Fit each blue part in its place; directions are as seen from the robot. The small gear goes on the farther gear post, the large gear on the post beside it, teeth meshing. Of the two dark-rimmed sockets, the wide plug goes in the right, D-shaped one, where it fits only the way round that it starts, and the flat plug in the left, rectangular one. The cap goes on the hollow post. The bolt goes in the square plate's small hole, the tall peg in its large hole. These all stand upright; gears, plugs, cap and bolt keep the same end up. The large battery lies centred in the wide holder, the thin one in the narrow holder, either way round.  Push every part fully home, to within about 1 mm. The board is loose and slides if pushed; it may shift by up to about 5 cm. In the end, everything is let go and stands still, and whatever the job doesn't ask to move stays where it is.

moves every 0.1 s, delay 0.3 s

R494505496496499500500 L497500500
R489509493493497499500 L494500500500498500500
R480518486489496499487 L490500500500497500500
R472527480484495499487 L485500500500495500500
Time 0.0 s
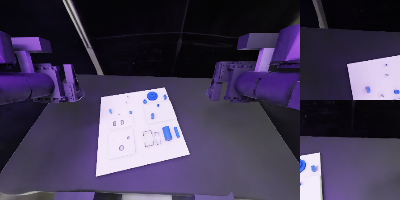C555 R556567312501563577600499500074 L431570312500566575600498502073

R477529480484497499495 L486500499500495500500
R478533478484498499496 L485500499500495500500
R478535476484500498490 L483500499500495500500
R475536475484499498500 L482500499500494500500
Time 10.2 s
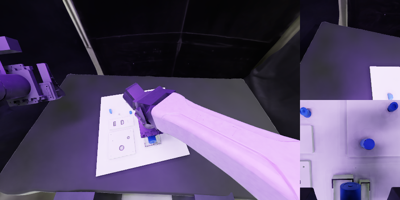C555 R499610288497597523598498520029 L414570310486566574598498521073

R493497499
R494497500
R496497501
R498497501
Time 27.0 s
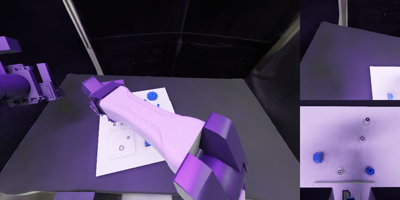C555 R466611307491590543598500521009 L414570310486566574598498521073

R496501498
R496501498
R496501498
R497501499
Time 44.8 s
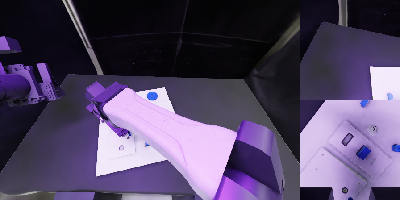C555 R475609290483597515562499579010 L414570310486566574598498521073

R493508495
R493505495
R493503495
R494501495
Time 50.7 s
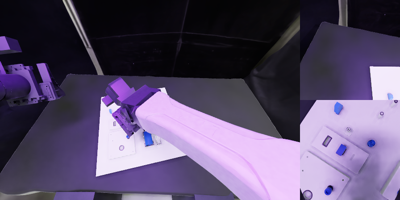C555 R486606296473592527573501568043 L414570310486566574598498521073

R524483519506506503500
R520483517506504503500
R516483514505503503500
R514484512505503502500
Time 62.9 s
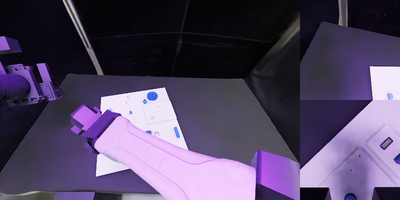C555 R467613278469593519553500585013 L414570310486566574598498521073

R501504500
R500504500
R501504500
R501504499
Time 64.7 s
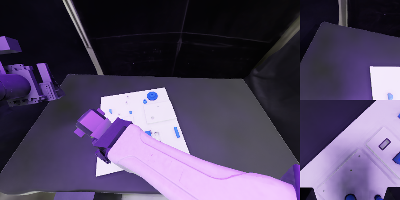C555 R468613277464591522553500585029 L414570310486566574598498521073

R511463502500507501500
R527468504500512500506
R539471507501515500506
R542476509501515501500
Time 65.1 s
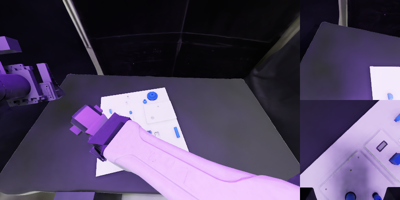C555 R467608278465591522554501584029 L414570310486566574598498521073

R548485510501516499505
R550492509500516498505
R549495508500515498500
R550494509501516498500
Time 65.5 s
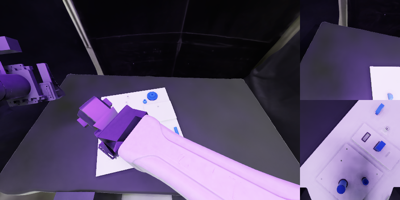C555 R476601279466590526564502576036 L414570310486566574598498521073

R550492510501516499500
R547491509502515500500
R548492509501515500500
R549493508501515499500
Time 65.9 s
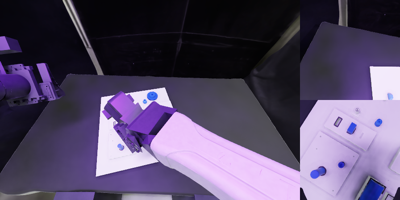C555 R490602282473592529576502566040 L414570310486566574598498521073

R547494507501514499500
R548494506501515499500
R549495506500515498500
R547495505500514498500
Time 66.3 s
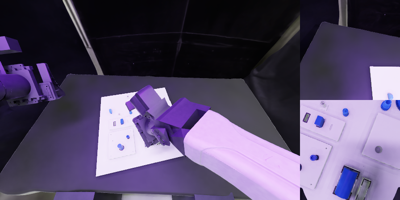C555 R504602286478592533585502553040 L414570310486566574598498521073

R543498504500513498500
R537500501500511498500
R532501500501509498500
R527500500501508499500
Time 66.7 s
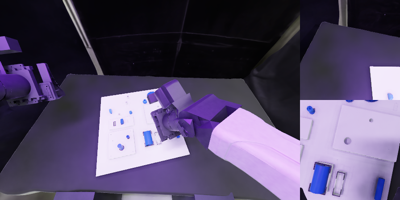C555 R517602289483592535592502538040 L414570310486566574598498521073

R522499501502507499500
R518498502502506499500
R515498502502505499500
R514499502503505499500
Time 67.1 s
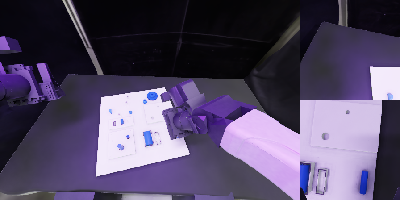C555 R525604289488593535596501530040 L414570310486566574598498521073

R514499502503505499500
R514500502503505499500
R513498503503505500500
R510496503504504500500
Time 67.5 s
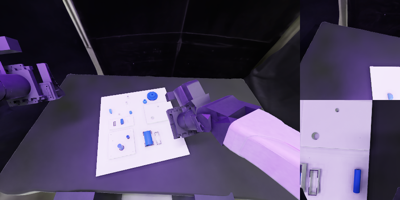C555 R528605289490593534597501526040 L414570310486566574598498521073

R507495502504503500500
R505494501504502500500
R505494501504502500500
R505494501503502500500
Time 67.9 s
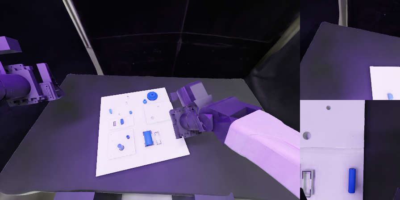C555 R530606289491594534597501523040 L414570310486566574598498521073

R505494501503502500500
R505495501503502500500
R504497500
R502500500
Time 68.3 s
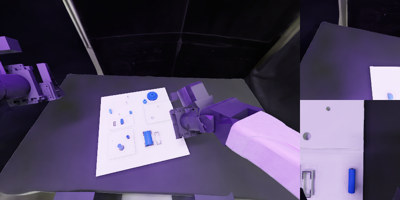C555 R530605290491593536597501522040 L414570310486566574598498521073

hold
hold
hold
R499512505
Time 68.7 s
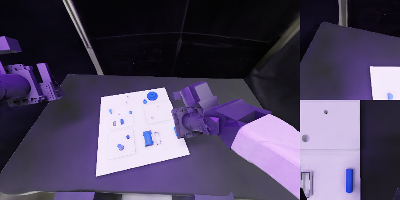C555 R531604290492592538598500521040 L414570310486566574598498521073

R498522508
R498523508
R497524509
R495519510500500500500
R495518511
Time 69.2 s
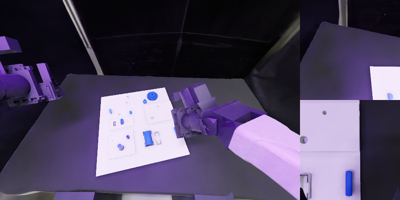C555 R531609291492592537598500520040 L414570310486566574598498521073

R496515508
R497513507
R497511506
R497512505
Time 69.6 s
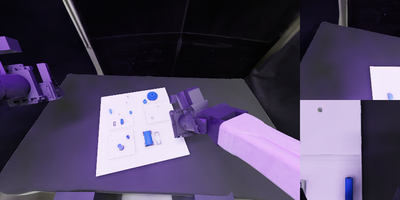C555 R530614293492592538598500520040 L414570310486566574598498521073

R498513504
R498511502
R498510502
R498510502
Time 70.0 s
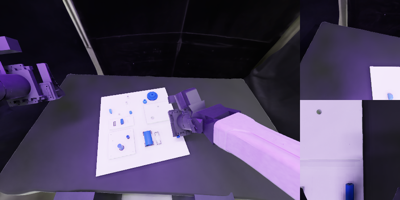C555 R530616294492592538598500520040 L414570310486566574598498521073

R499509501
R499508500
R499506500
R499505500
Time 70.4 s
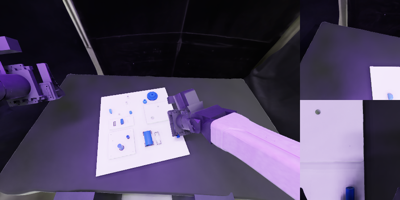C555 R529618295492592539598500520040 L414570310486566574598498521073

R499505499
R500505499
R500504499
R499502500
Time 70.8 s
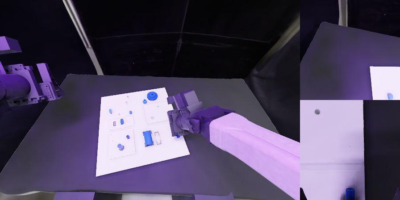C555 R529618295492592539598500520040 L414570310486566574598498521073

R499501500
hold
hold
hold
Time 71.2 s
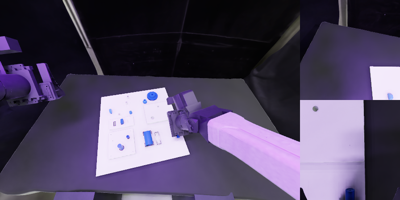C555 R529619295492592537598500520040 L414570310486566574598498521073

R499499500500500500460
R499500500500500500460
R500500500500500500473
R500500500500500500489
R500500500500500500489
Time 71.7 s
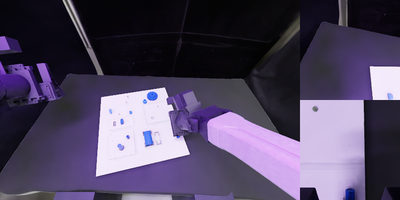C555 R529619295492592537598500520012 L414570310486566574598498521073

R500500500500500500489
R500494500
R500488500
R499478500
R498468500498500500490
R485463497498500500490
R474463491497500500490
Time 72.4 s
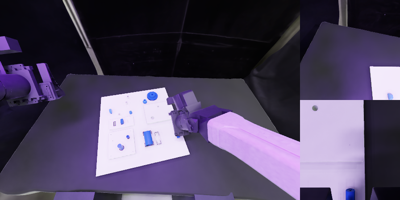C555 R530619295493593536598500520012 L414570310486566574598498521073

R473472486496499499490
R470484480494500499490
R471494480493502498490
R470500481492502497490
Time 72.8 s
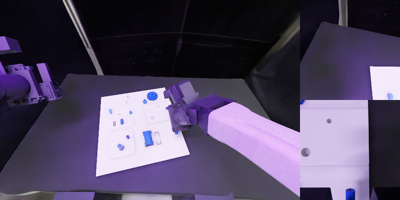C555 R524610296492593536598500521012 L414570310486566574598498521073

R478500486494502498490
R484502490496503499490
R488503493497503499490
R487505494497502499490
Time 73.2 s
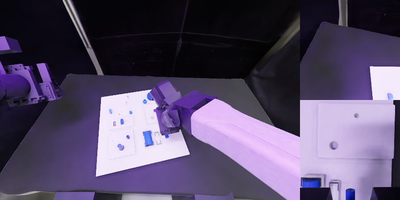C555 R512608290492595530597501523012 L414570310486566574598498521073

R486505495
R487503496498500500490
R491499499
R494499501
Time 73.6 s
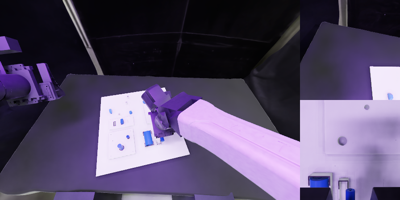C555 R509611288494596526598500521012 L414570310486566574598498521073

R496501502
R496503502
R496506502
R497507501
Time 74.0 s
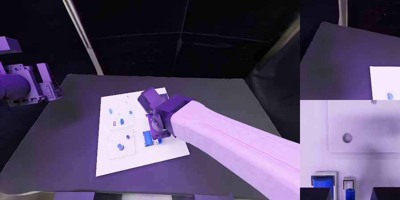C555 R508612287495597525598500521012 L414570310486566574598498521073

R499506499
R500504498
R500502498
R499502498
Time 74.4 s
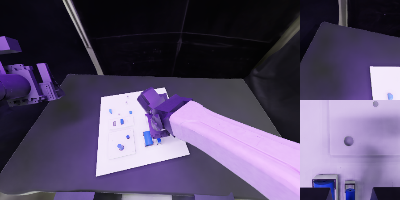C555 R507613288494596526598501521012 L414570310486566574598498521073

R499502498
R500502498
R500501498
hold
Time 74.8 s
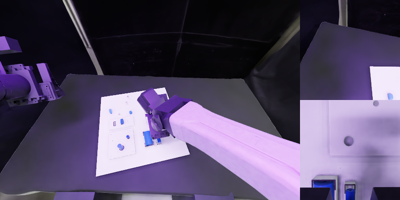C555 R507614288494596526598501521012 L414570310486566574598498521073

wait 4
R500502499
R500503499499500499490
R500504499
R500504499
hold
R500502500499500500490
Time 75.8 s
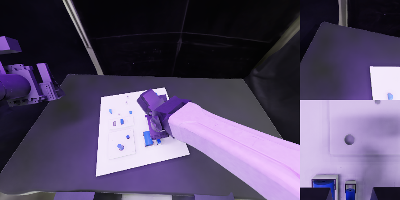C555 R507615288495597525598500521011 L414570310486566574598498521073

hold
R500502500
R499501503
R499500505
